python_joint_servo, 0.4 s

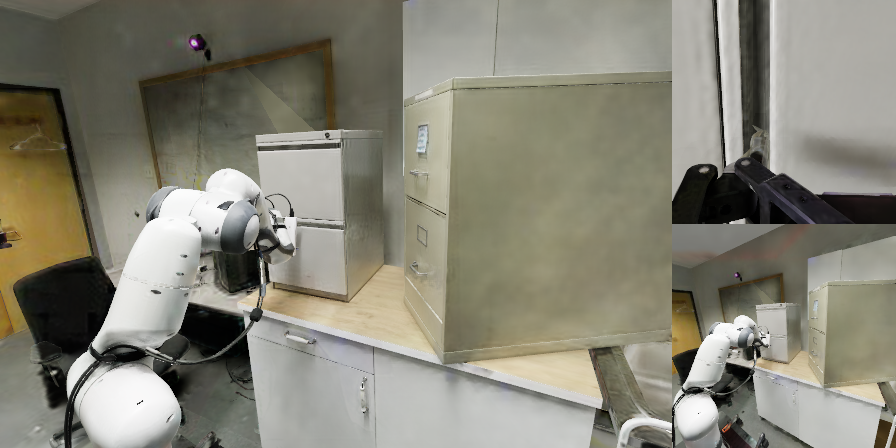R joints -6 27 31 -95 -127 152 30, 793 272 276, 96 4 -27, -27 -3 -96, 88. Camera -173 -551 640, 81 54 -24, 54 -84 -5
arm.servo_j([-0.104, 0.479, 0.542, -1.653, -2.215, 2.650, 0.521])
arm.gripper.move(0.088)

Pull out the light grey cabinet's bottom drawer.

arm.servo_j([-0.092, 0.581, 0.543, -1.533, -2.202, 2.667, 0.457])
